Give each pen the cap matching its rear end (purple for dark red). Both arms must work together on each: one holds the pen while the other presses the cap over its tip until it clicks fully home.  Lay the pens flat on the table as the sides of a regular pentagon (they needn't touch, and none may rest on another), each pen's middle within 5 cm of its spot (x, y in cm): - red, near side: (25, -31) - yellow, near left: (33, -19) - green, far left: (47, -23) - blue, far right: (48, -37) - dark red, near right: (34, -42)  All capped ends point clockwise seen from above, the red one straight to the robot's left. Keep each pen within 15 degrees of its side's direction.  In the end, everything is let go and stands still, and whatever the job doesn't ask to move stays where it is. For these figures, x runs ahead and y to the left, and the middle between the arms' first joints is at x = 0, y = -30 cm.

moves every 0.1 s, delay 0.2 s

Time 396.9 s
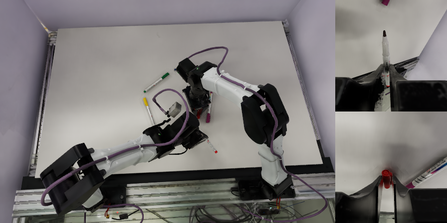C569 R536720337501600498595500531014 L538700306558572539561431539009

R500499501500500500486
R500496501
R499492501
R499478501
R498464502
R497456502500499503490
R497454499499498505490
R491460493494495514490
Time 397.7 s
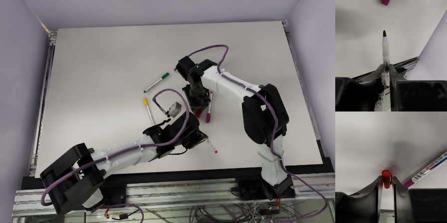C569 R535716338500600498595500531014 L538700306558572539561431539009

R485465489490491524490
R476466488486487536490
R469464488484483545490
R464463488484482549490
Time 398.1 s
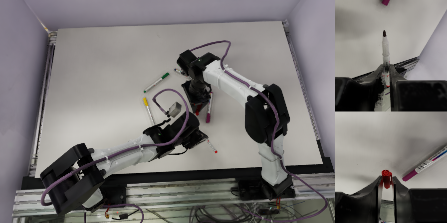C569 R533712337491599490594511532014 L538700306558572539561431539009

R461464486484481551490
R468473483486483542490
R478481479488486533490
R489484478492491522490
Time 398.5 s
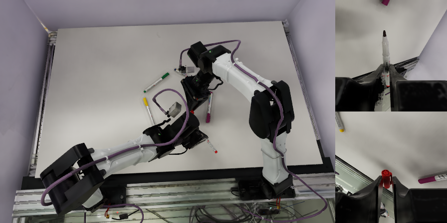C569 R525705335454583470574555538014 L538700306558572539561431539009

R496483479496494515490
R501486481497496510490
R502483487500498509490
R499479494503498509490
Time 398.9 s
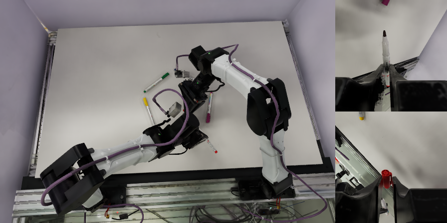C569 R523706330447575460565566537014 L538700306558572539561431539009

R498477497504499509490
R497477499504499509490
R497478499504499508490
R497479499504499508490
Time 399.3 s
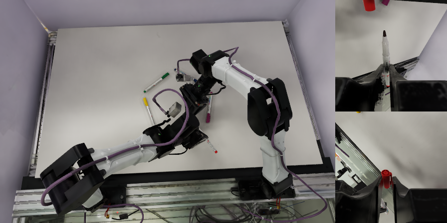C569 R524707328447574458565567536014 L538700306558572539561431539009

R497479499504499508490
R497480499504499507490
R497486500503499506490
R498495500501499503490
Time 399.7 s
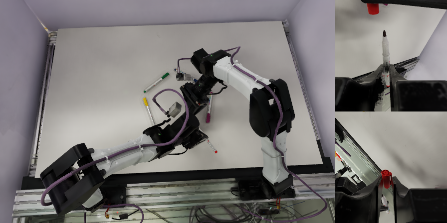C569 R524703328444572459561569538014 L538700306558572539561431539009

R499502499
R501506499
R501506499
R501506499
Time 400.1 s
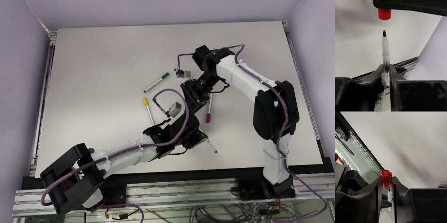C569 R523700328441571460558571540014 L538700306558572539561431539009

R501505499
R501505500
R501505500
R501505500
R501505500
R501504500
R501502500
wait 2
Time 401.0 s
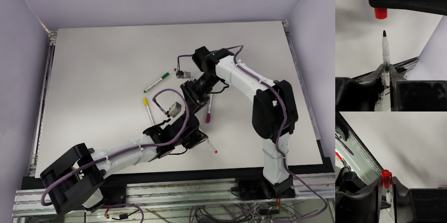C569 R523701328442570459559571539014 L538700306558572539561431539009

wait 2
R501499501
R501498501 L499500502
R501498501 L497500505
L496500507
L495500509
L496500508
L497500505
R500499502 L499500502
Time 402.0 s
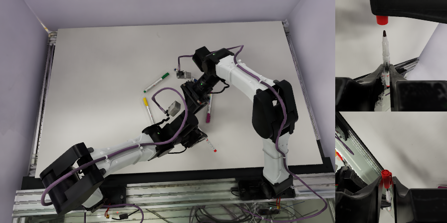C569 R524701327442570459559571538014 L537700307557572539561431539009

R500499502 L499499502
L499499502
L499499502
L499499502
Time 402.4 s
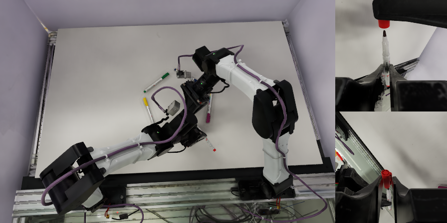C569 R524701328442570459559571538014 L537700307557572539561431539009

L499499502
hold
hold
hold
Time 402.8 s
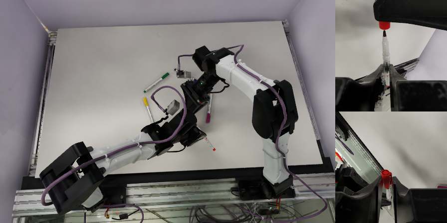C569 R524701328442571459559571539014 L537700308557572539561431539009

hold
L500499502
L499499503
L496500507
L494500510
R503500495 L496500508
R506500489 L497500506
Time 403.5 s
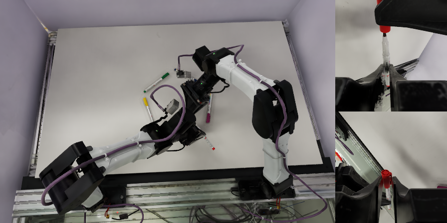C569 R524701328442571459559571539014 L536700309558572538560431539009

R510500483 L499500503
R513499478
R515495474496500497490 L494497516504494502492
R518492469491499494490 L487497532508488503492
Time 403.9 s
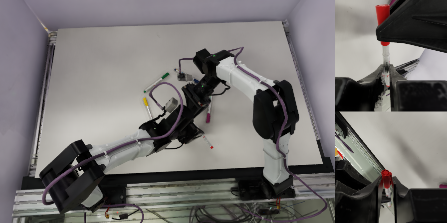C569 R526703324443570457560571536014 L535701309558573537561432539009

R521490461484499489490 L477497546512482506492
R526488448476499485490 L469497557515476508492
R530485441472498482490 L463496565517473509492
R534482434468498479490 L457496574520469511492
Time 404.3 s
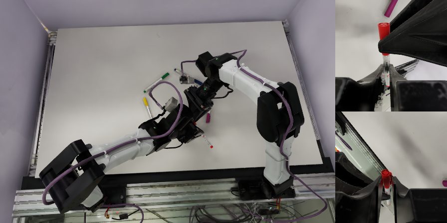C569 R527702322443570457560571537014 L535700310558573538561431540009

R534481435469498479490 L457495572519469511492
R534481436469498479490 L458496572519470511492
R534481436469498480490 L458495572519470511492
R533481436469498480490 L458495572519470511492
R526486451477499485490 L469497555515477508492
R519491465485500490490 L481498539511484505492
R511493481493500495490 L490498522506491503492
R504496496501501499490 L499498505502498500492
R501496500502501500490 L502498500501499500492
R498496505504501501490 L505498494501500499492
R497496505504500501490 L505498494
R497496507503501501490 L506498493
R497496507504501501490 L505498494
R497496506503501501490 L505498494
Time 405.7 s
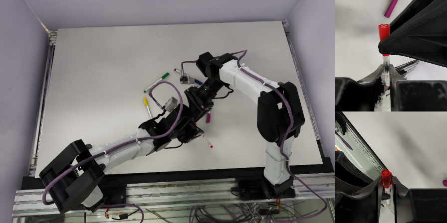C569 R527702322443570457560571537014 L535700311557573538561431539009

R497497505 L505498493
R497496504 L505498492
R497497504 L505498492
R497497504 L505498492
R497497504 L504498493
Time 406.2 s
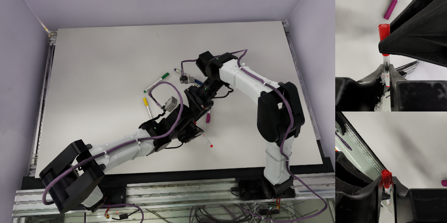C569 R527702323443570457559571538014 L535700311556572540561431539009

R497496504 L503498493
R497496503 L503498494
R496496503 L502498494
R496496504 L502498495
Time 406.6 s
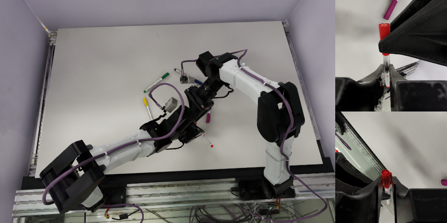C569 R528702323444571457560570538014 L535700311556572541561431540009

R496496504 L502498495
R496496504 L502499495
R496496503 L502499495
R496496504 L502499495
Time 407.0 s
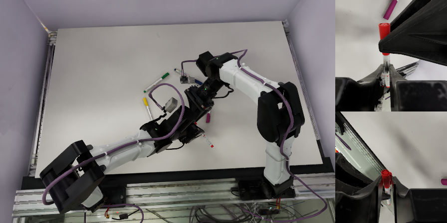C569 R528702323444571457560570538014 L535700311556572541560431540009

R496496503 L502499495
R496496503 L502499495
R496496503 L502499496
R497497503502500502490 L502499496
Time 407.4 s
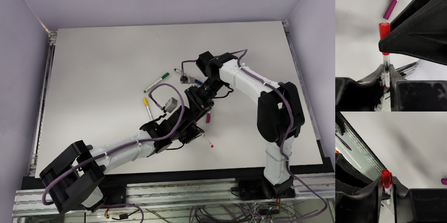C569 R528702323444571457561570537014 L535700311556572541560431540009

R497496503502500502490 L502499496
R497497503502500502490 L502499496
R497497503502500502490 L502499496
R497497503502500502490 L502500496
R497497503502500502490 L502500496
R497497503502500502490 L502500496
R497497503502499502490 L502500496
R497497503502499503490 L502500496
R499497500502499503490 L500500499498502500528
R501498496502499503490 L498501502498503500528
R501498495502499503490 L498501502498503500525
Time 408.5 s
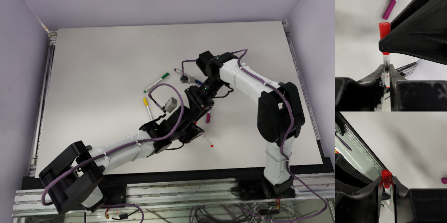C569 R528702323444571458561570537014 L535700311556572542560430539011

R506501489 L492502513
R510507483494497497490 L488501518503495503500
R512512480491497495490 L485499519504494504500
R513513479491497494490 L478492516504493504500
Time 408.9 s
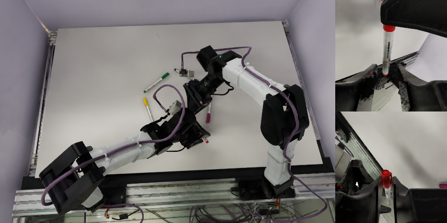C569 R524698327438570466557571542014 L538699305562571533560430538036

R513513479491497494490 L471484512504493504500
R513513479491497494490 L463481510504492505500
R512511482492497495490 L458483511503490506500
R509508487494497496490 L443492519502483507500
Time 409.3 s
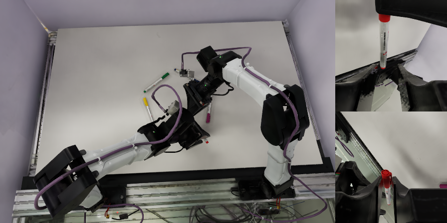C569 R525699326439570464558571541014 L536693303564569533559428537036

R506506492496498497490 L428501526501476509500
R503506496499497497490 L408505533500468509500
R500507498501496496490 L398503536500462509500
R492511498508488493490 L391501537500459508500
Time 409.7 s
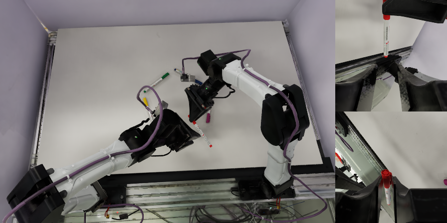C569 R527699322441570460558571539014 L522687302561568540554427542036

R484513500515480490490 L389502535499458509500
R473514500523469487490 L388505531497458510500
R467514502529462486490 L387508527495459511500
R469515504532459484490 L387510522493460510500
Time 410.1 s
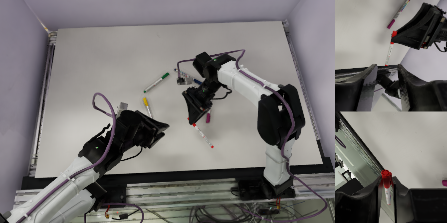C569 R525702321449575458557566549014 L498682309549565558538425554036

R473518505534459482490 L387511518492461510500
R476519508534459481490 L398512512492467509500
R476518510535459481490 L411511508492472508500
R478518512533462483490 L437509503493481507500
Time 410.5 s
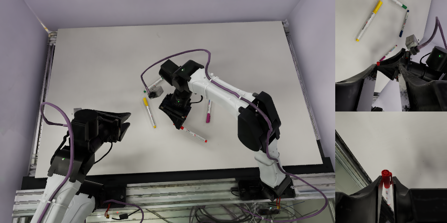C569 R513705318474590466534542584014 L466679316521566572514425565036

R480518514531466485490 L457505501494488506500
R488520515524476489490 L474503500495493506500
R490521519519485493490 L481501501496495506500
R492521520514493498490 L481501502496494506500
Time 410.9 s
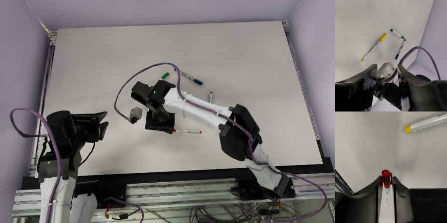C569 R505712315500599487497513599014 L451681317508569572503428569036

R494524518510497500490 L480501502497494506500
R495522514508499500490 L480501503497494506500
R494519512506500500490 L480501503497494506500
R493513511506500501490 L482501502497494505500
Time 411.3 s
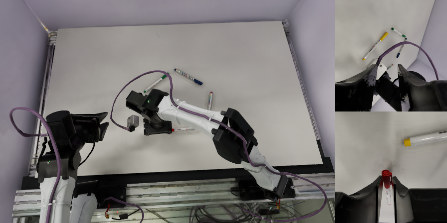C569 R504716317502600494491507599014 L450681316509570571504428570036

R493509510506501501490 L487502501498495504500
R494506509506501501514 L492503499498497503500
R495505509505501501514 L496502499
R495505509505501501512 L498501500
